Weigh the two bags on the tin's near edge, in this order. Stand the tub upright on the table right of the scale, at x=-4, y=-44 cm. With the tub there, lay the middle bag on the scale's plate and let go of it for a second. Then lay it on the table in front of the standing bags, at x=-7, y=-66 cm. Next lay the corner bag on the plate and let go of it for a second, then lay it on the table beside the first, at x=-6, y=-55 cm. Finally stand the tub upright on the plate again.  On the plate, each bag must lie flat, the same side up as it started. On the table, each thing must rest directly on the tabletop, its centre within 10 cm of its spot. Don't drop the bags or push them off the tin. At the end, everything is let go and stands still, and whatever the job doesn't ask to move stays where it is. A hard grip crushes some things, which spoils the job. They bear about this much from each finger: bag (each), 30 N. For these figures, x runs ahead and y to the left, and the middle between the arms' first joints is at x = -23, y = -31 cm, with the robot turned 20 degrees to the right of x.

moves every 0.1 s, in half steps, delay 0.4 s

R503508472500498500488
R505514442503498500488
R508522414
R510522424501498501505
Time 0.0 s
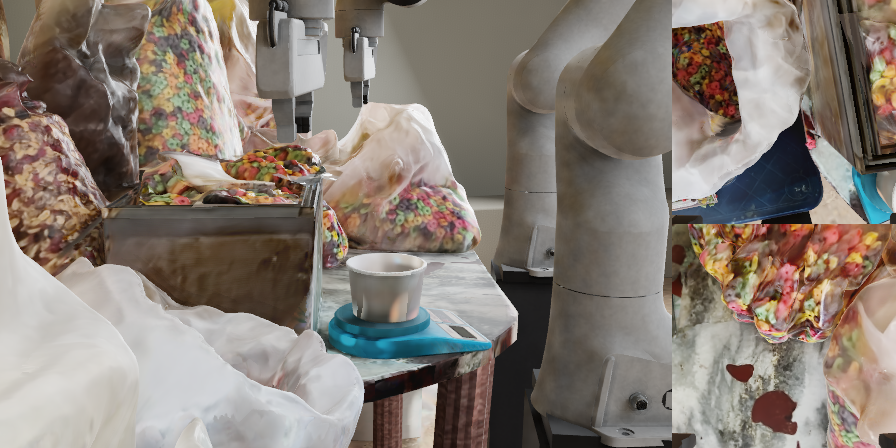C512 R511528617503600499512501599078e623442604 L490527462502600501512499599078e604441450

R512528421
R514530420500500503500
R515532410500500503500
R514526428
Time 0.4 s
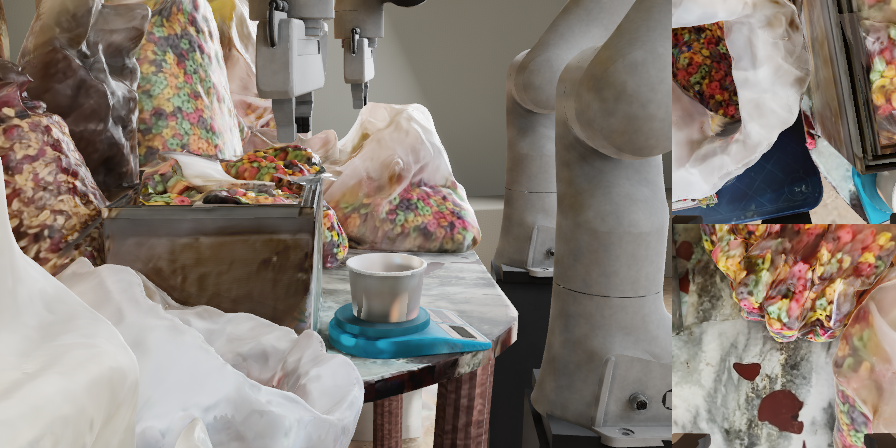C512 R511529611503600501510499599066e623442604 L490527462502600501512499599078e604441450

R514528425
R514530422499500501500
R513534410500500500500
R511530428
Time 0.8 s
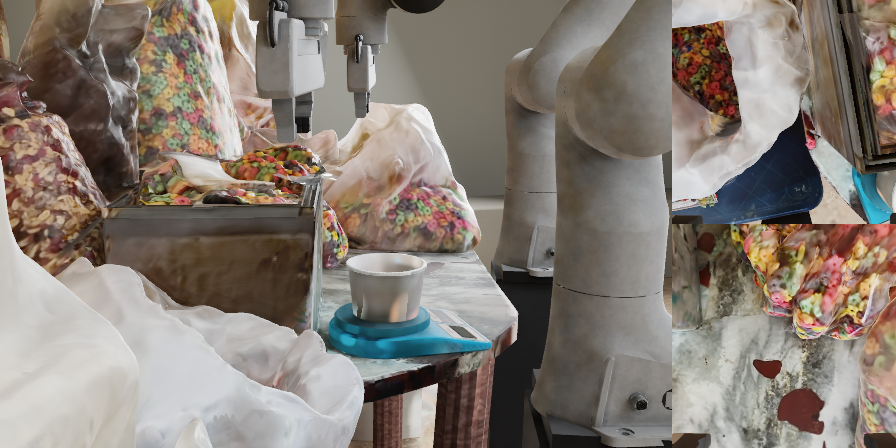C512 R511531601503600502509498600066e624442605 L490527462502600501512499599078e604441450

R510532424501500499500
R508534419
R508538408499500499500
R507532427
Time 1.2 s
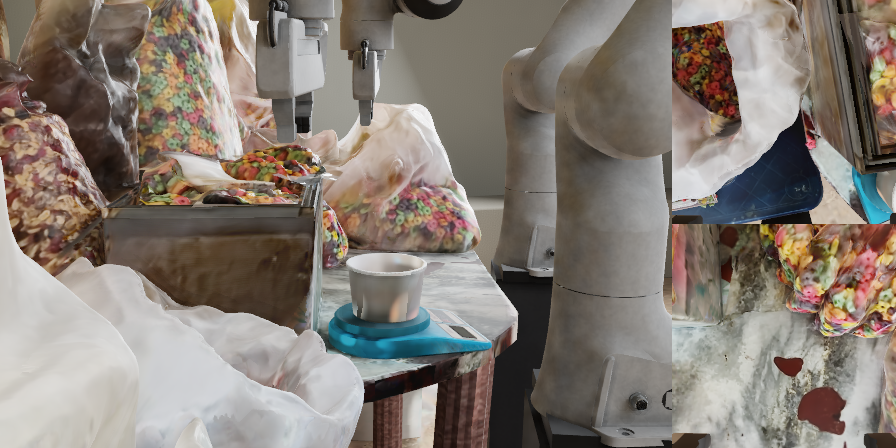C512 R513534590501600503507497600066e624442605 L490527462502600501512499599078e604441450

R505530422500500497500
R505530417500500497500
R503530402
R503526419
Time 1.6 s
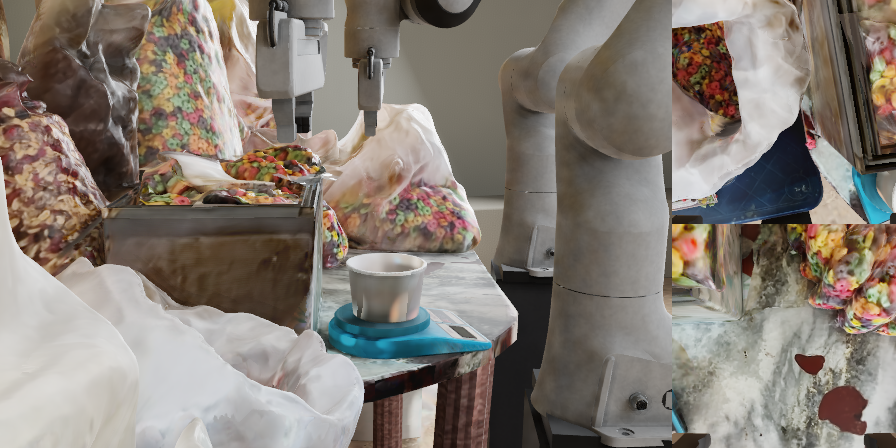C512 R515537578500600505505495600066e621441605 L490527462502600501512499599078e604441450

R503528417499500496500
R503530414499498496500
R504534401
R505528419
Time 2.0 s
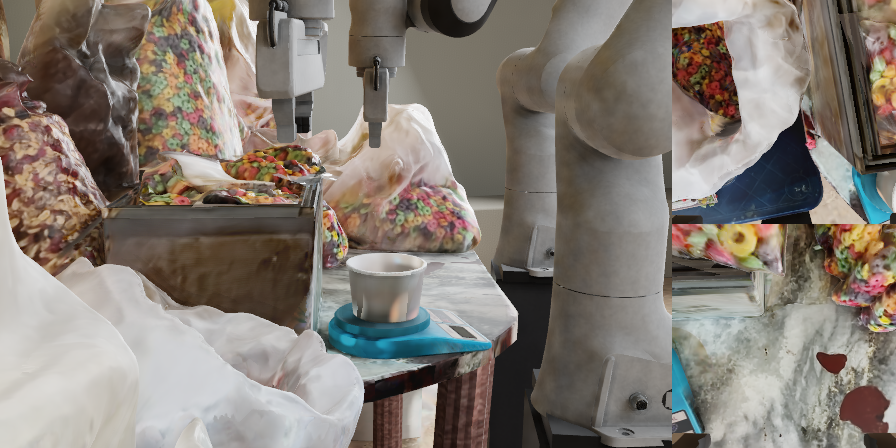C512 R516540567500600506504494600066e617439604 L490527462502600501512499599078e604441450

R507530415499500496500
R504532412
R506534402499500496500
R504530421
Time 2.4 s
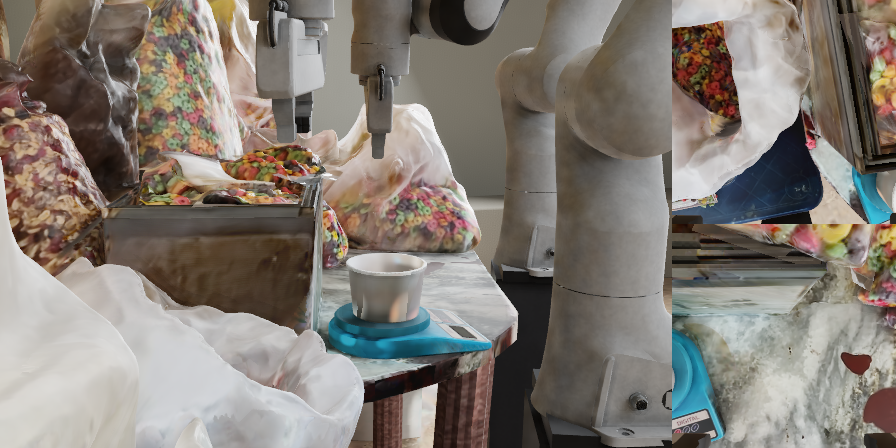C512 R516543558499600507502493600066e612437602 L490527462502600501512499599078e604441450

R503530419501498496500
R500532417
R501534407
R500530425
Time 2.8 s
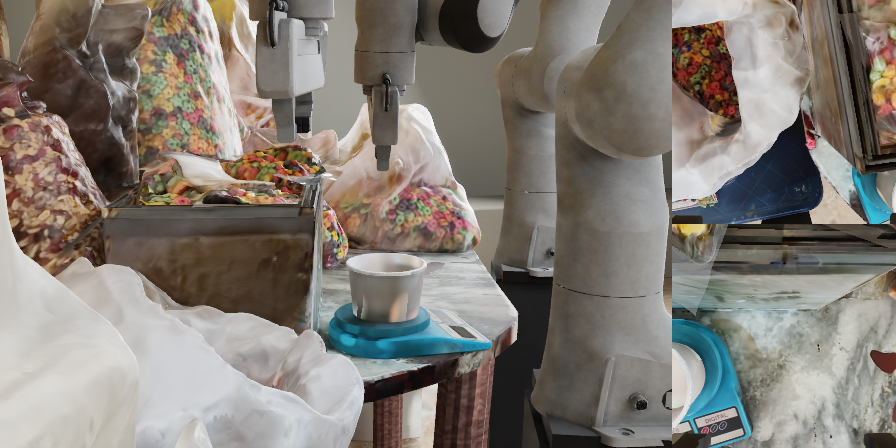C512 R518546545499600507500493600066e604436599 L490527462502600501512499599078e604441450

R500532422503498497500
R497534419
R497536408504498499500
R497532425
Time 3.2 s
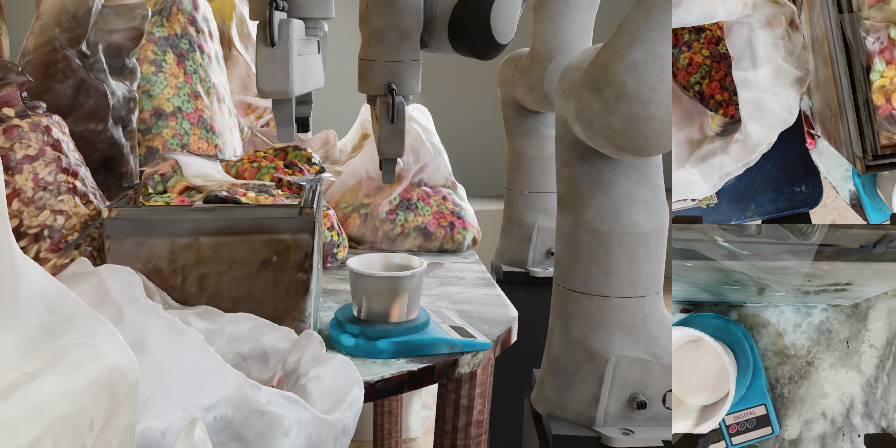C512 R519549534500600508499492600066e596435596 L490527462502600501512499599078e604441450

R495534421501498496500
R495534418
R497534411500498497500
R501532424
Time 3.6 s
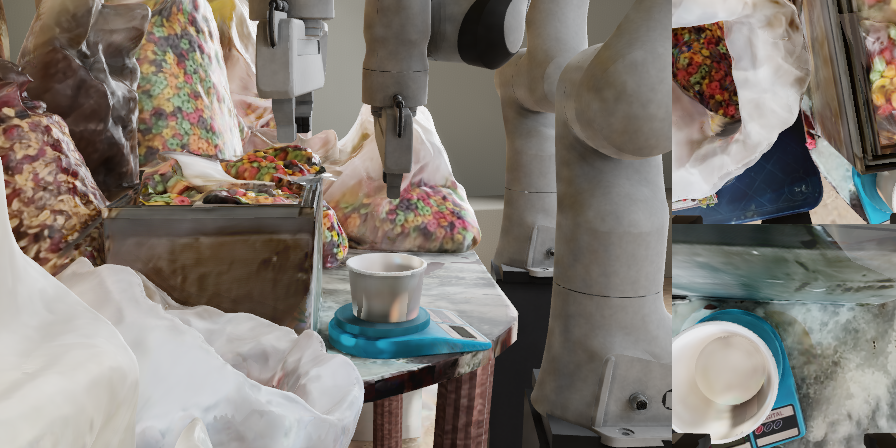C512 R520552523499600510498490599066e586436593 L490527462502600501512499599078e604441450

R504530429501498496500
R502528439
R502524445
R502520453
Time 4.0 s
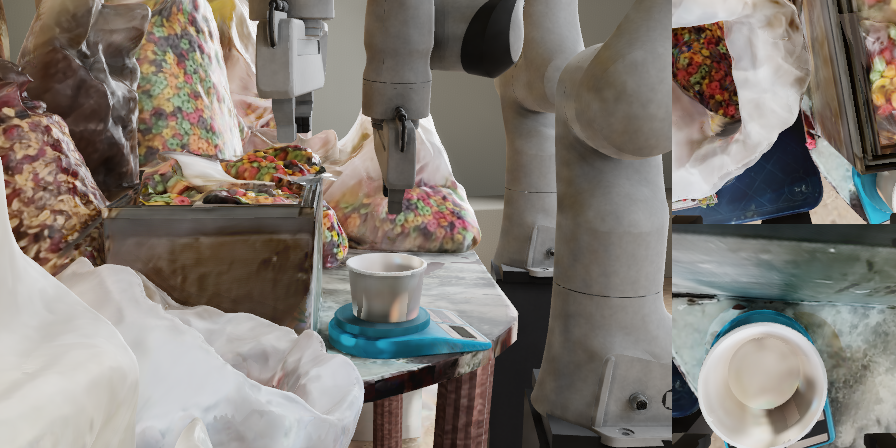C512 R520555512498600510496490599066e574438590 L490527462502600501512499599078e604441450

R501518463506500497500
R499516470507500499500
R496514476507500499500
R497514477
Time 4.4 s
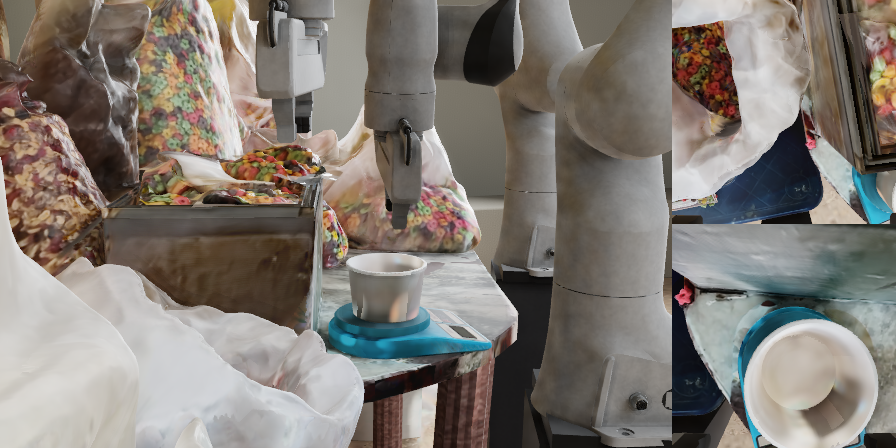C512 R521558504499600509495491599066e566441587 L490527462502600501512499599078e604441450

R499514479
R499516479
R499514484
R497514489
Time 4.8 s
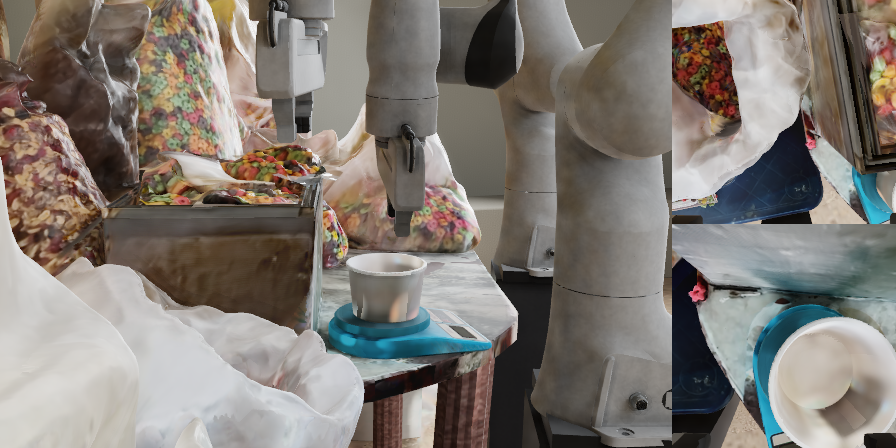C512 R521559500500600509494491599066e562442585 L490527462502600501512499599078e604441450

R497512494
R496510499
R496508499
R496508499
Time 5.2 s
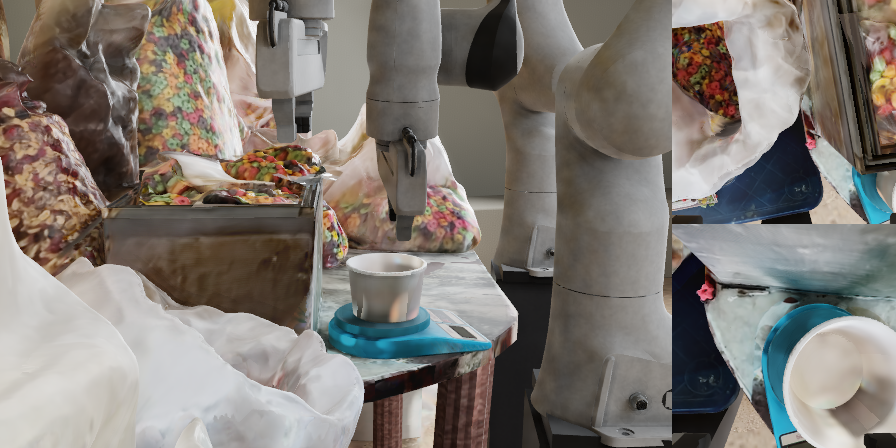C512 R521560497500600510494490599066e560444584 L490527462502600501512499599078e604441450

R497508497
R500506497
R500504497
hold
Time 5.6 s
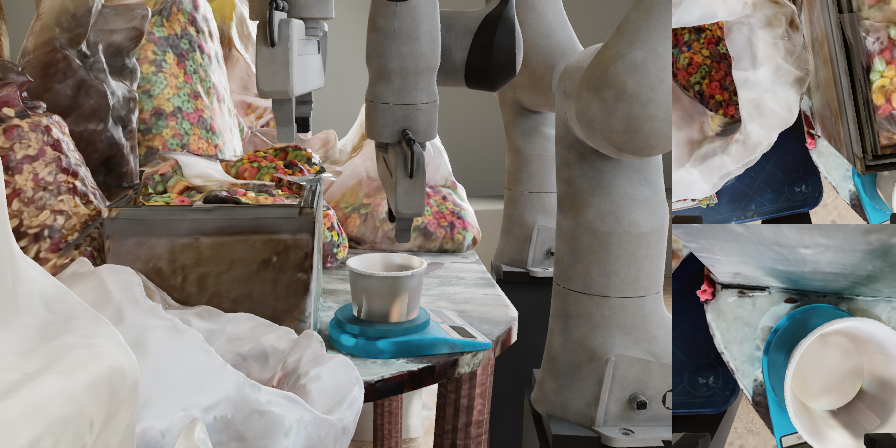C512 R521560497500599510494490599066e559444583 L490527462502600501512499599078e604441450

hold
hold
hold
hold
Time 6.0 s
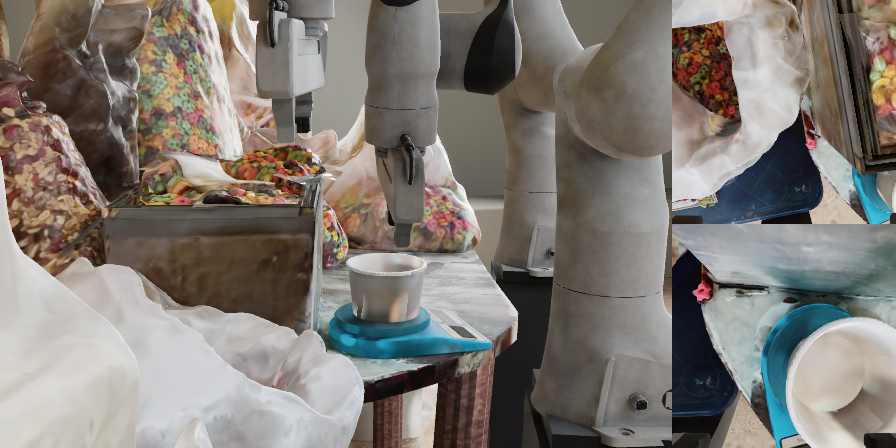C512 R521561496500599512494488599066e558445582 L490527462502600501512499599078e604441450

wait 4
R493526507
R486550511
R489556511
R493568507
R497568503
R501564501
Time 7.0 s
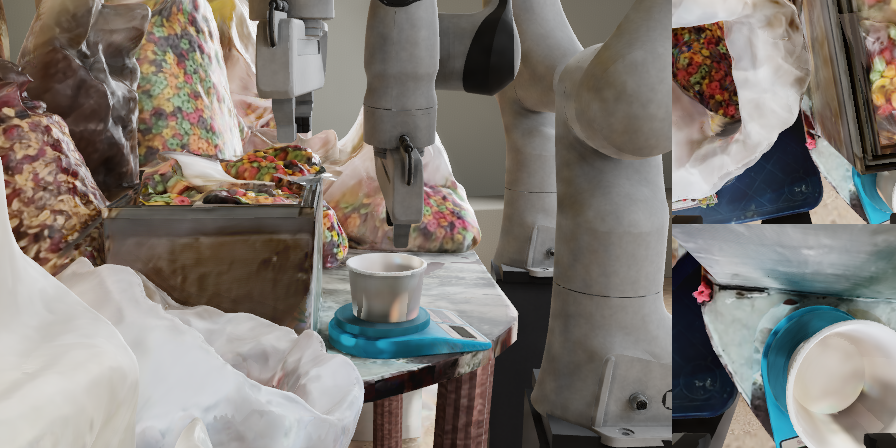C512 R520562496500599512494488599066e557446582 L490527462502600501512499599078e604441450

R503548500
R504540499
R504532499
R501530499
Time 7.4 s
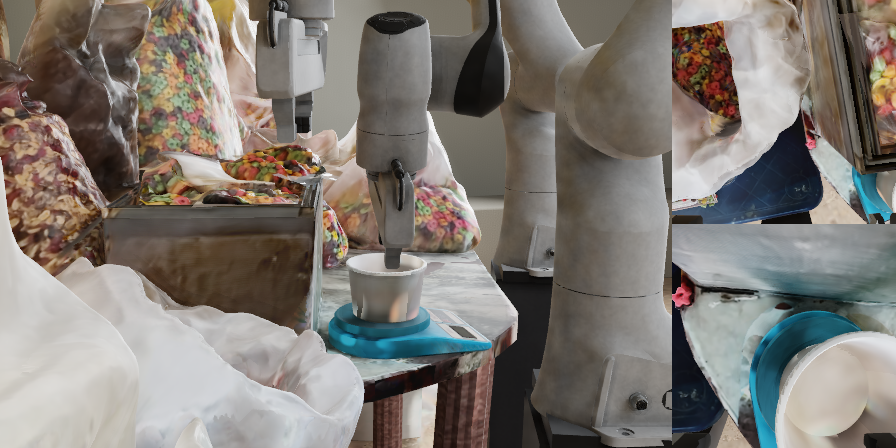C512 R518569498500599514494486599066e553448580 L490527462502600501512499599078e604441450

R503528500
R503530500
R504530499
R504530499
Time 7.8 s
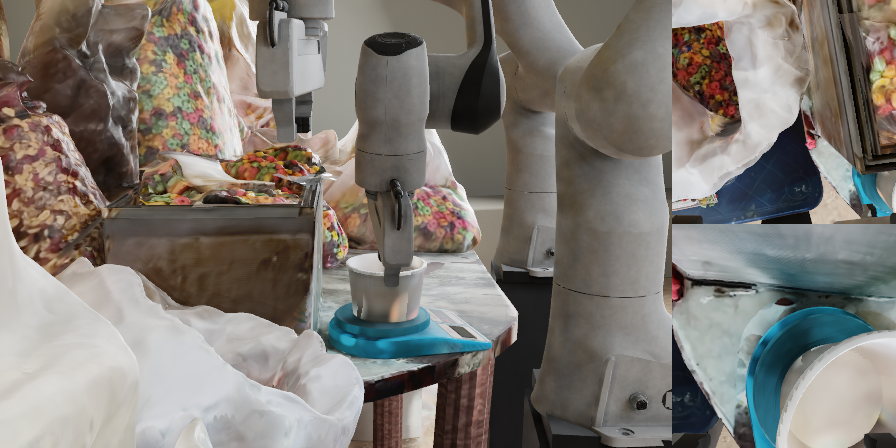C512 R518574499500599514494486599066e550451579 L490527462502600501512499599078e604441450

R504524499
R504518499
R504514499
R503510497
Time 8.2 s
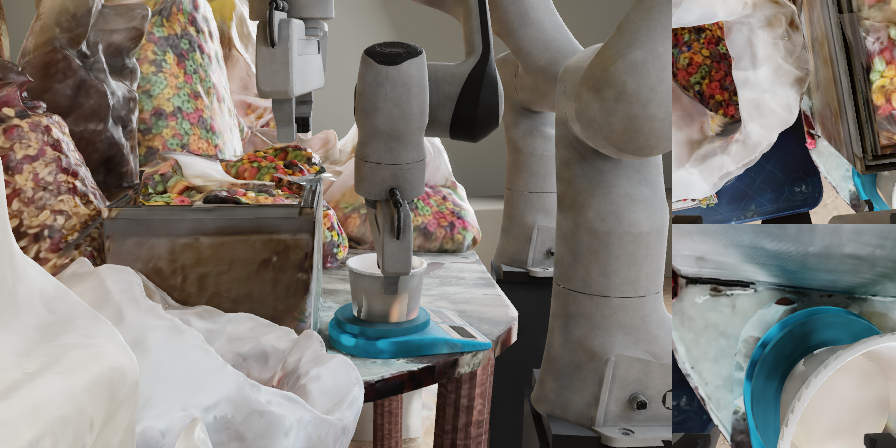C512 R518577499500599514494486599066e549452578 L490527462502600501512499599078e604441450

R504508499
R504506501
R501504501
hold
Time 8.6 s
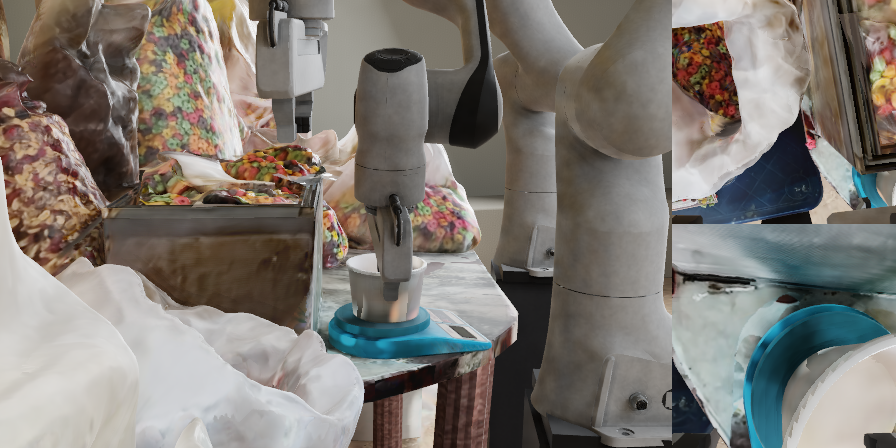C512 R518579499500599513494487599066e548452578 L490527462502600501512499599078e604441450

hold
hold
R500498500500500500460
R500498500500500500460
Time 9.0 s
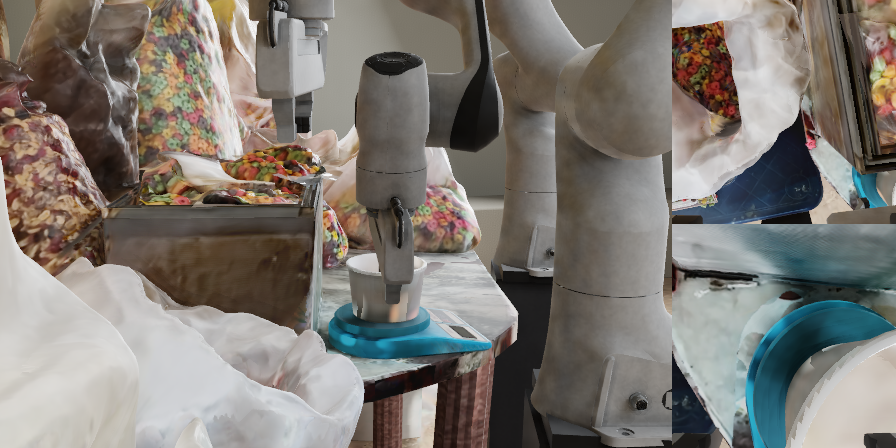C512 R519580499500599512494488599066e548453578 L490527462502600501512499599078e604441450

R500498500500500500460
R500498500500500500472
R500498500500500500493
hold
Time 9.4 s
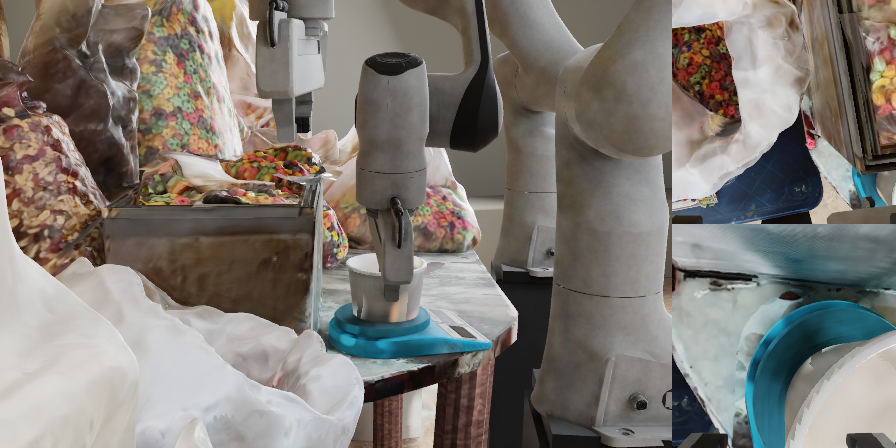C512 R518580499500599512494488599040e548453578 L490527462502600501512499599078e604441450

hold
hold
R500474500
R500448500
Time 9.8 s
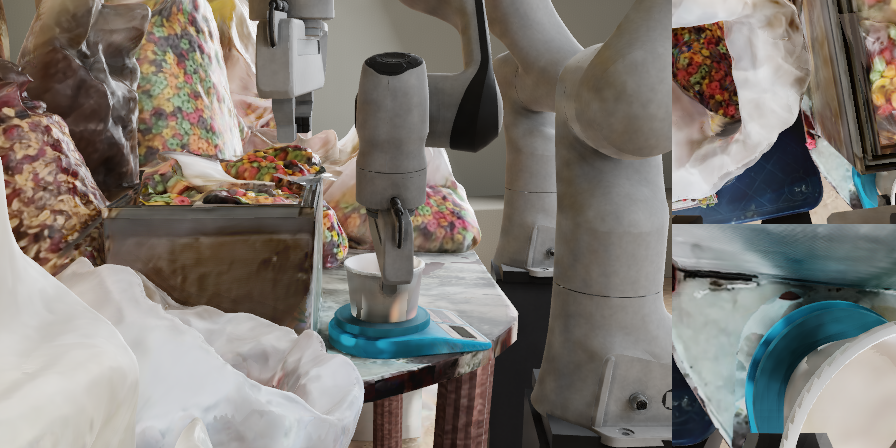C512 R518580499500599512494488599004e548453578 L490527462502600501512499599078e604441450

R500450500
R500454503
R503468509
R505480511
R508486511503500494497
R508488511503500494497
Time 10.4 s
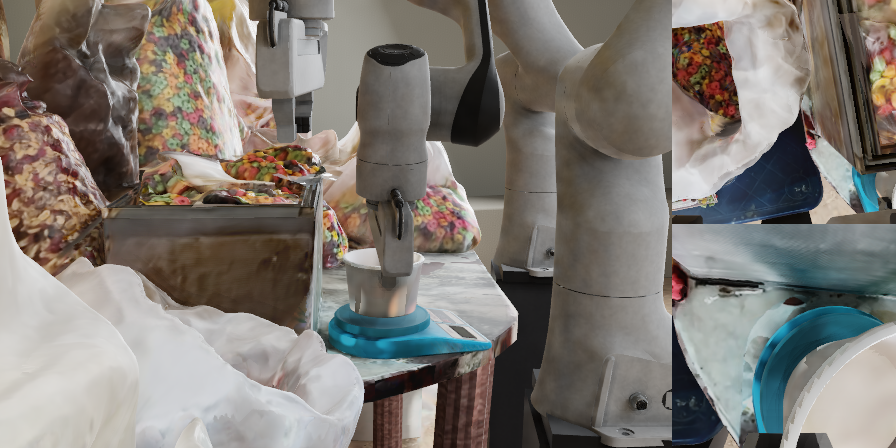C512 R518578498499599511494489599004e549452578 L490527462502600501512499599078e604441450

R507488510
R503490509
R501492507
R501496504
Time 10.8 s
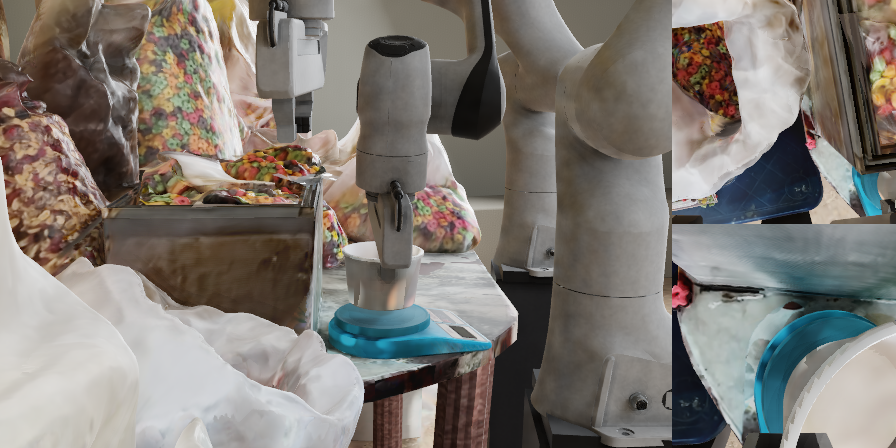C512 R518575498499599511495489599004e550450579 L490527462502600501512499599078e604441450

hold
hold
hold
hold
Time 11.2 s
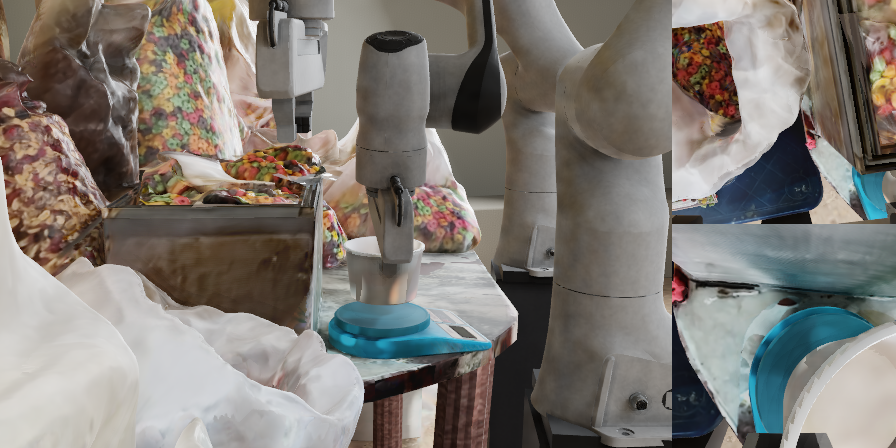C512 R518574499500599512495488599004e551450580 L490527462502600501512499599078e604441450

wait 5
R512502524
R523502553500504500497
R533502577
R540496592499506501497
R541490600499506504497
R542488601497506506497
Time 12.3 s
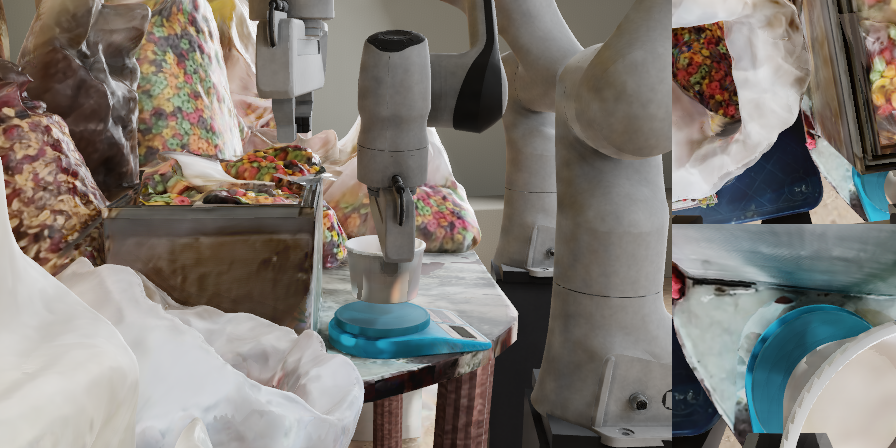C512 R519574500500599512495488599004e552449580 L490527462502600501512499599078e604441450

R542488601498506507497
R542488601498506507497
R541488600498506507497
R538488597498504507497
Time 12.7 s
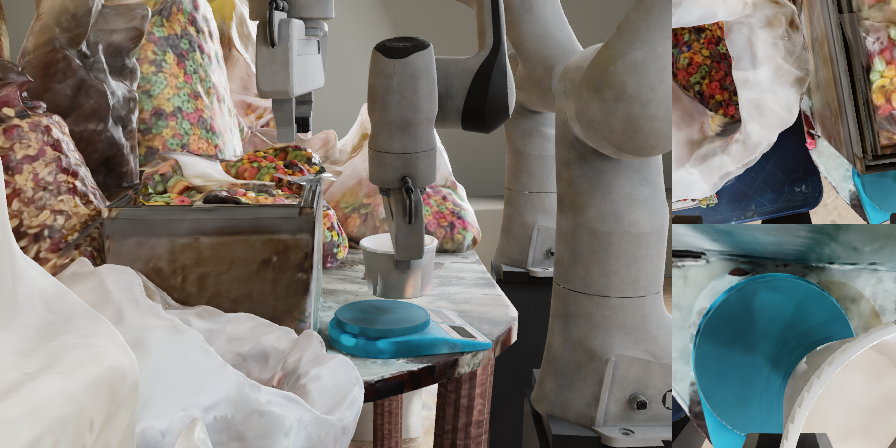C512 R524575510503599513497487599004e556445584 L490527462502600501512499599078e604441450

R535488594497502508497
R531494584497500508497
R526498575498500510497
R516522551498500510497
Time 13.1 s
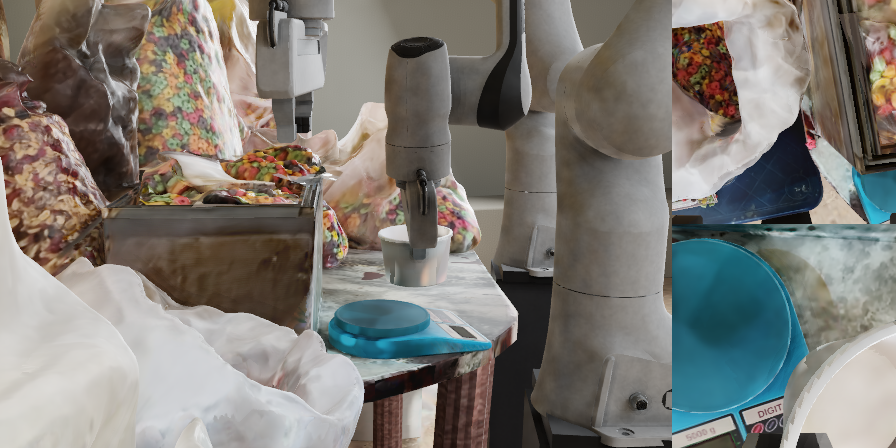C512 R531575526504599513501487599004e569439589 L490527462502600501512499599078e604441450

R508540528498498507497
R504540510
R501546496
R502550487
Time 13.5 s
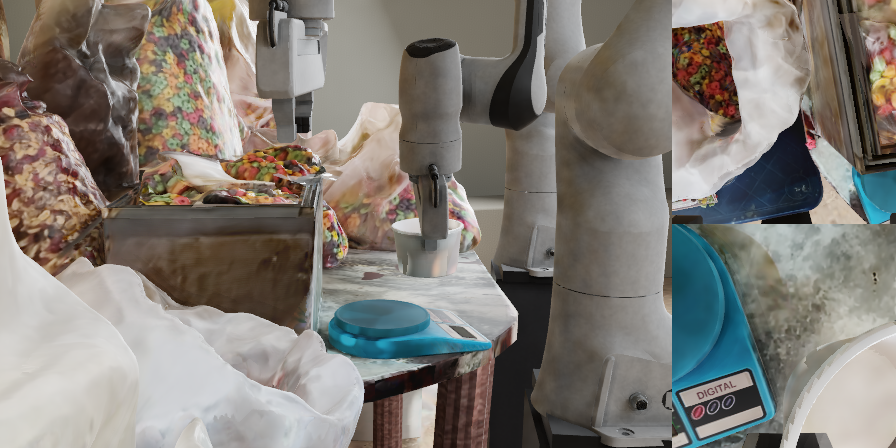C512 R536575538503599513503487599004e579437591 L490527462502600501512499599078e604441450

R502550484
R500546483494504497497
R497540480494504497497
R496528479
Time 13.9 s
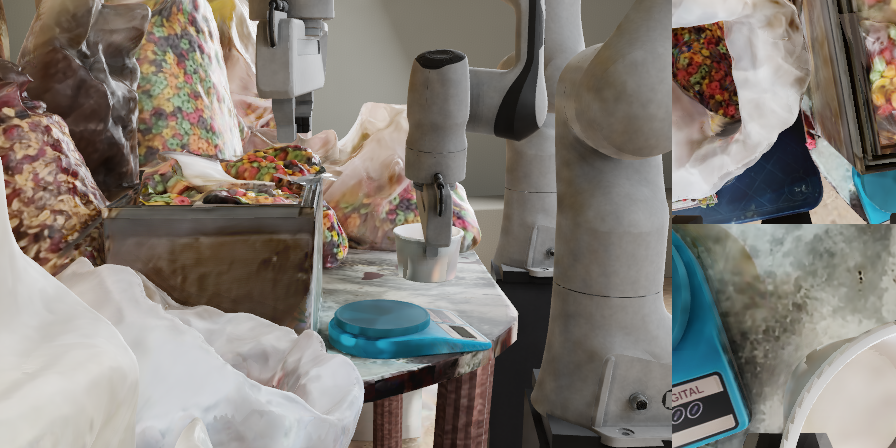C512 R537579542500599514502486599004e578437592 L490527462502600501512499599078e604441450

R497526477
R497524477
R499526476
R500526477
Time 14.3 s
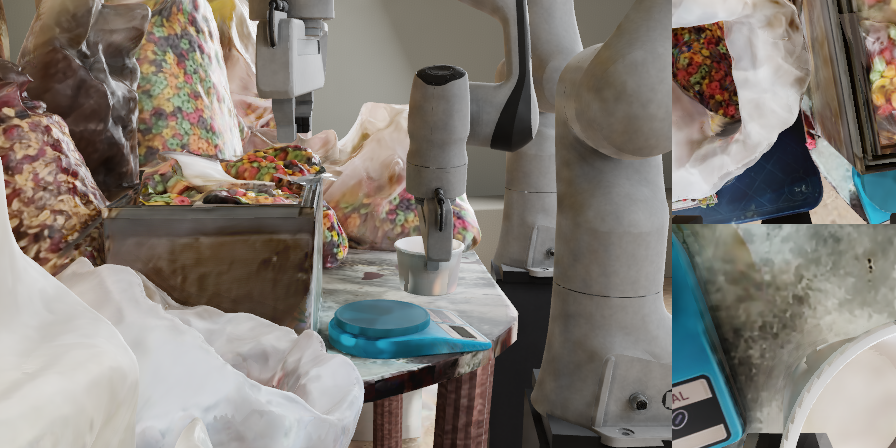C512 R537585543500599513502487599004e569439591 L490527462502600501512499599078e604441450

R499524479
R499518479
R499514479
R497512480
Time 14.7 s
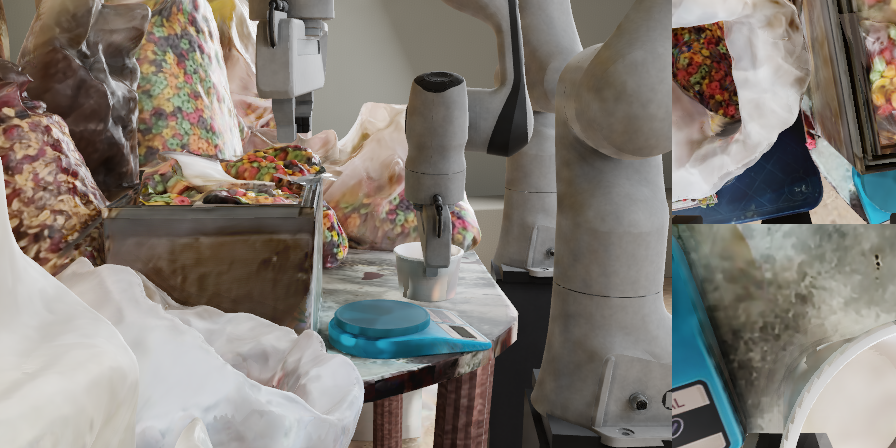C512 R537587543500599513502487599004e565440590 L490527462502600501512499599078e604441450

R497510480
R497510480
R500510483497500500540
R500508489499500499540
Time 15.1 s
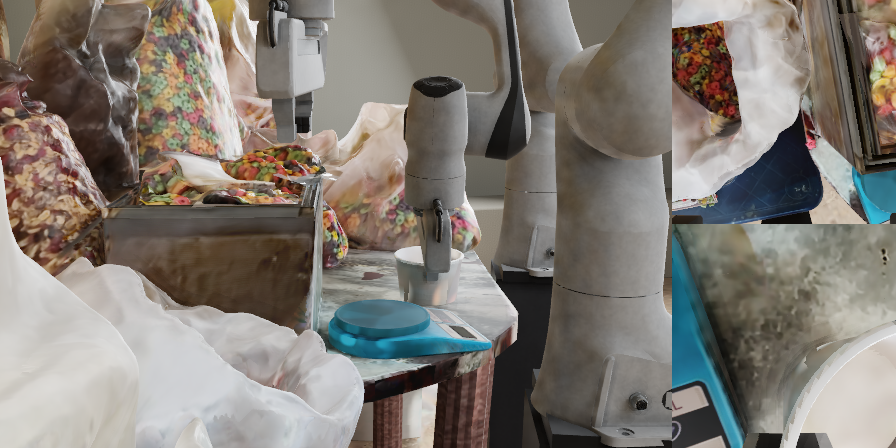C512 R537588543501599513503487599004e563441590 L490527462502600501512499599078e604441450

R500506494499500499533
R499502499500500500511
hold
hold
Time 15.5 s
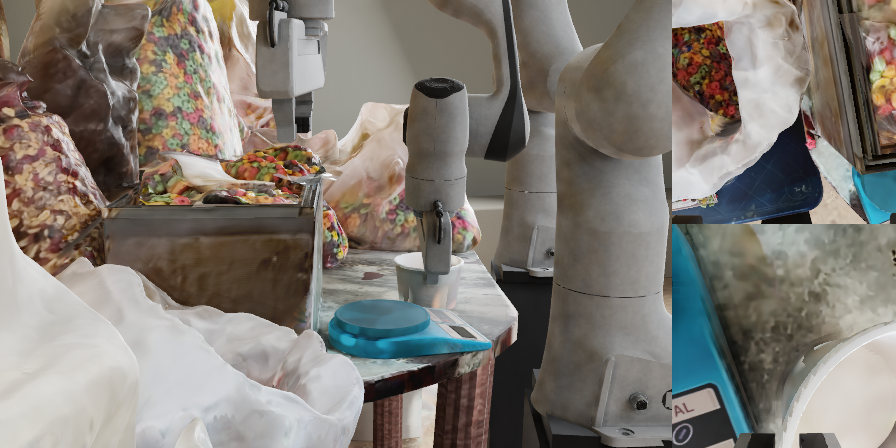C512 R537589541500599512503488599021e561442589 L490527462502600501512499599078e604441450

R501496501
R501496501
R500496503
R500496503
